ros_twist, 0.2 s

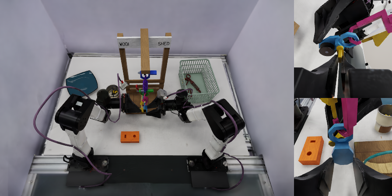R 257 -2 118, -3 100 -9, 100 2 -6, 34. L 247 46 142, 3 -100 1, -51 0 86, 6. Camera -165 14 956, 51 -1 -86, 0 -100 1

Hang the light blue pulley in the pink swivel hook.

right_twist: {linear: {x: 0.000, y: 0.000, z: 0.000}, angular: {x: 0.00, y: 0.00, z: 0.00}}
right_gripper: {position: 0.000}
left_twist: {linear: {x: -0.001, y: 0.000, z: 0.006}, angular: {x: -0.04, y: 1.02, z: -0.02}}
left_gripper: {position: 0.000}
